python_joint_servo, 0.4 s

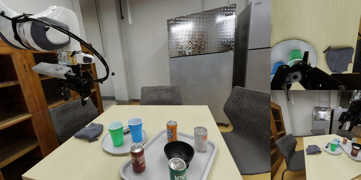R joints 6 -23 -1 -153 15 136 -3, 415 71 311, 11 21 -97, 6 97 22, 87. Camera -18 -347 464, 92 31 -23, 29 -95 -12
arm.servo_j([0.110, -0.407, -0.024, -2.668, 0.264, 2.378, -0.058])
arm.gripper.move(0.087)

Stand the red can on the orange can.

arm.servo_j([-0.043, -0.240, -0.169, -2.598, 0.101, 2.393, -0.251])
